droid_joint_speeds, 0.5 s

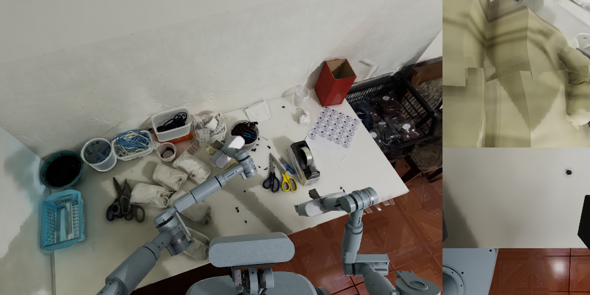R joints 151 -79 -91 -123 21 136 0, 384 -299 148, 30 8 -95, 24 -97 0, 88. L joints -165 -115 152 -46 6 88 -108, 693 37 92, 53 26 -80, 67 -71 21, 72. Camera 61 53 1254, 48 -2 -88, -8 -100 -2

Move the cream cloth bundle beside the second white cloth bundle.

[0.00, 0.00, 0.00, 0.00, 0.00, 0.00, 0.00, 0.00, -0.01, -0.01, -0.05, -0.06, 0.02, 0.07, 0.04, 0.64]
